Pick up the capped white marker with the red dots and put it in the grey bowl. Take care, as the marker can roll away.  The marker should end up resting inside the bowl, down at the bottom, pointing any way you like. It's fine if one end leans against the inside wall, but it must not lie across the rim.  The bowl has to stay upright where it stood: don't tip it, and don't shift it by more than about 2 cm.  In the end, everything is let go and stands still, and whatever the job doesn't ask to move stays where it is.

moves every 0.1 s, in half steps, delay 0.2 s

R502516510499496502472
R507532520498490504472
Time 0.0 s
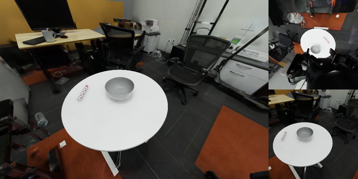C542 R419504317533594498435524572087e324436223

R513566540497480507474
R519594558497472512486
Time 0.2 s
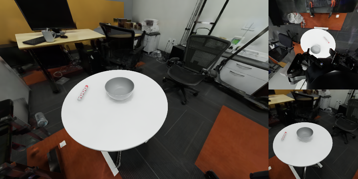C542 R419505317533594498434524571080e325435223

R523626573496462515500
R527646584494456519500
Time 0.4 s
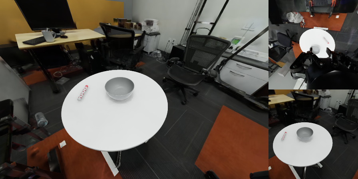C542 R420509319532595499431524569061e327434225

R529660589493452521500
R531666590492452523500
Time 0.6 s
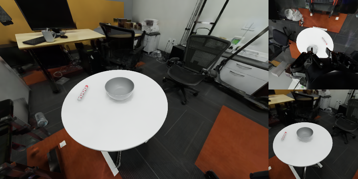C542 R421518324529596500425523562060e332431229

R531668590492452523500
R534668589493450521500
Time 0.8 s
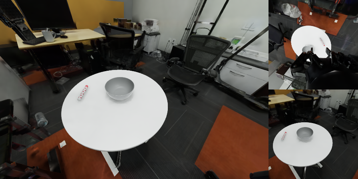C542 R422530330524597502417520553060e341428236

R536668589493450521500
R536670587493450521500
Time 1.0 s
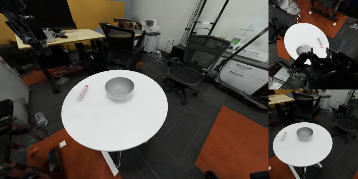C542 R423542335519598502411516543060e351426245

R536660579492454518500
R533650571495458517500
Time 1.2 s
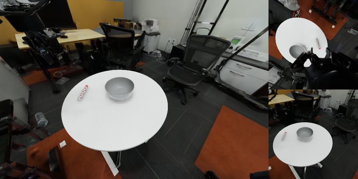C542 R425554340513599502406512531060e361426255

R531628559496464514500
R529610549498468510500
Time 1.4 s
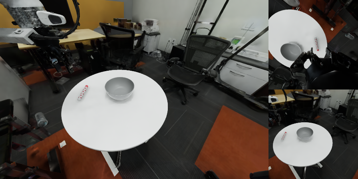C542 R426566344508600501402507521060e371429265

R525584537499474508500
R525566528500478504500
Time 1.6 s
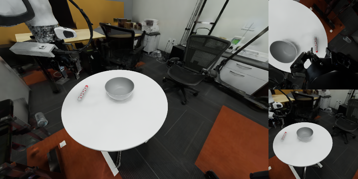C542 R426576347503600500401503512060e379433272

R524544521501484503500
R522528516502488501500
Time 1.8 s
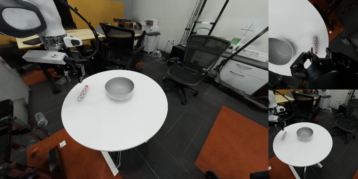C542 R427583349501600499400501507060e383437277

R521512511503492499500
R519504511503494499500
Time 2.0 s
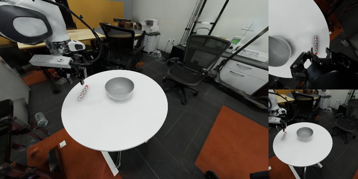C542 R427587350499600499400499504060e386439280

R518498508503494499500
R518498508501494498500
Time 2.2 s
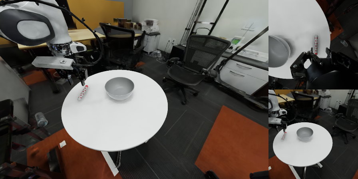C542 R427588350499600499400499503060e387440280

R517498507
R515498506
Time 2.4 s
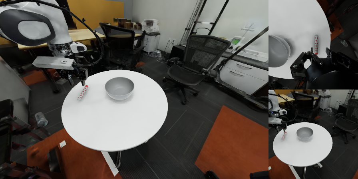C542 R427588350499600499400499502060e387440281

R513498506
R510500502
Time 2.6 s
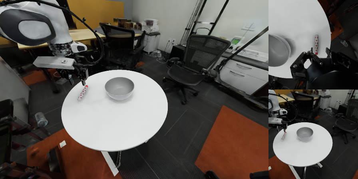C542 R428588351499600499400499501060e387440281

R504500500
hold
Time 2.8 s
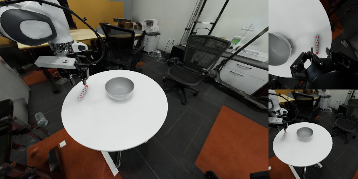C542 R429588351500600500400500500060e388440281

hold
hold
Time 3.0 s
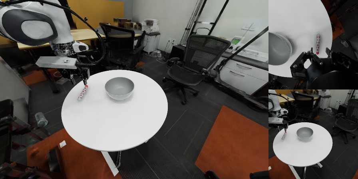C542 R430588351500600500400500500060e388440281

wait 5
R497514501
R499530502
R498552504
R501568507
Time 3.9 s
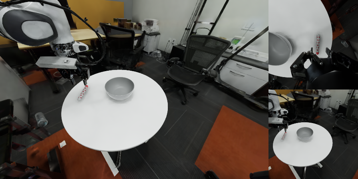C542 R429588351500600499400500499060e388441281

R505572509
R507570509503506497500
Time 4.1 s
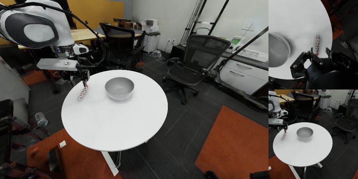C542 R429591351499600498400499498060e389442282

R509556510503506497500
R509544510504506495500
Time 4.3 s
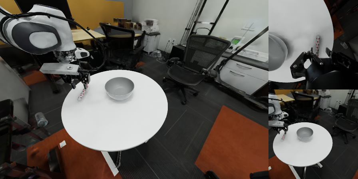C542 R428596350498600498400498497060e392444284

R508530512504506495500
R508522512502506494500
